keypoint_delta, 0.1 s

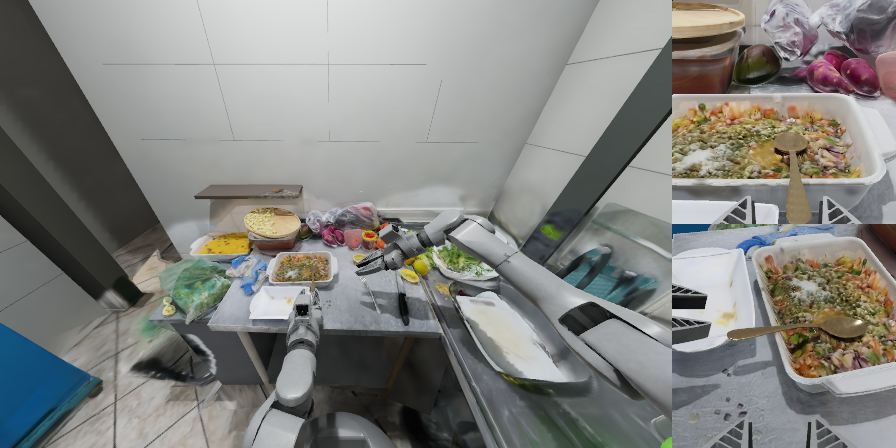R 91 518 497, -73 67 14, 20 0 98, 30. L -93 581 438, -6 34 94, 100 1 6, 35. Base. Camera 680, 0 54 84, 100 0 0

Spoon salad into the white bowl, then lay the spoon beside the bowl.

R500500500500500496501500504 L509519509498487505490488501 B500500500
